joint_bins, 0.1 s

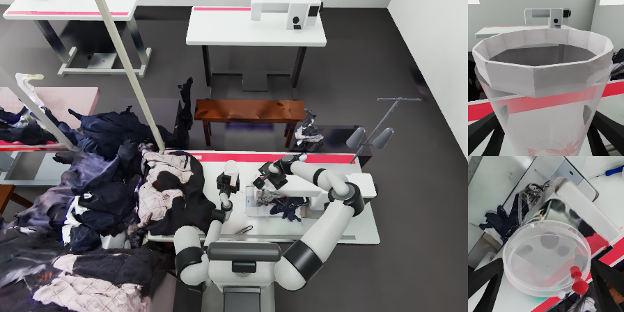R joints -95 40 -104 -92 8 -2 -55, 411 -139 246, -1 1 -100, 76 65 0, 85. L joints 29 7 -16 -116 -10 2 -2, 494 56 152, 97 -23 -7, -23 -97 0, 72. Camera -129 19 1349, 52 2 -85, 3 -100 0

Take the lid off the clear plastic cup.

128 128 128 127 128 128 129 255 128 128 128 128 128 128 128 193
